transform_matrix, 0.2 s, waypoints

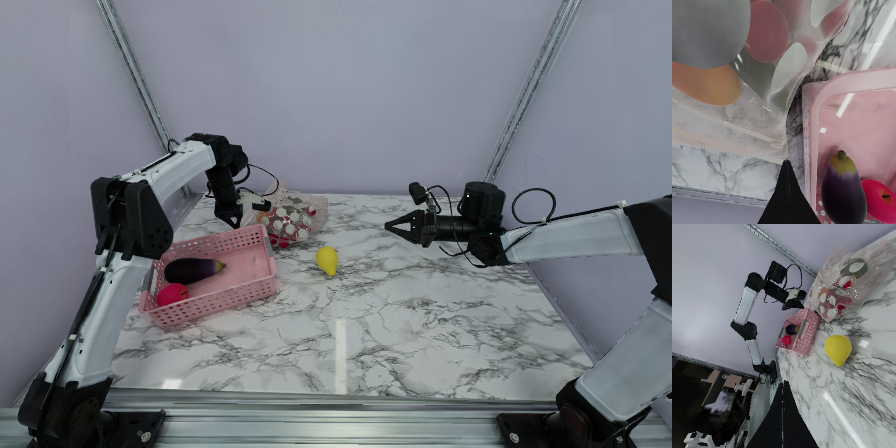R 343 -130 201, 16 98 -10, 46 -17 -87, 0. L 476 291 82, 0 -1 -100, -96 -28 0, 0. Camera -90 2 574, 76 -1 -65, 0 -100 2
right matrix: 0.875 0.456 0.164 0.343 -0.097 -0.166 0.981 -0.130 0.475 -0.874 -0.101 0.201; gripper: 0.000
left matrix: 0.278 -0.960 0.004 0.476 -0.960 -0.278 -0.005 0.291 0.006 -0.002 -1.000 0.082; gripper: 0.000

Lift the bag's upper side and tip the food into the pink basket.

right matrix: 0.874 0.457 0.164 0.343 -0.098 -0.166 0.981 -0.130 0.476 -0.874 -0.100 0.201
left matrix: 0.234 -0.972 0.017 0.489 -0.972 -0.234 -0.006 0.292 0.009 -0.015 -1.000 0.068
